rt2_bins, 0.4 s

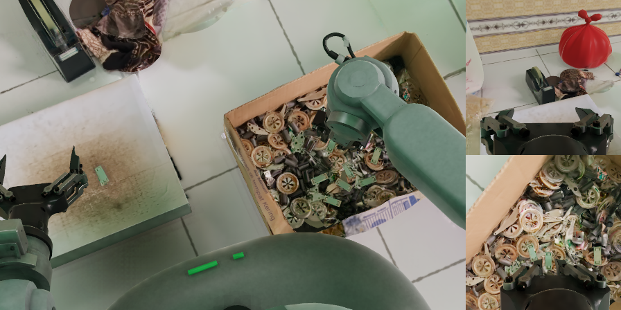R 346 -237 35, 0 0 -100, -65 -76 0, 20. L 411 209 238, 78 -13 -61, -15 -99 1, 97. Camera 130 3 1272, 19 -6 -98, -27 -96 0

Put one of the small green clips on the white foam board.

0 128 128 128 128 128 127 249 128 128 128 128 128 128 0
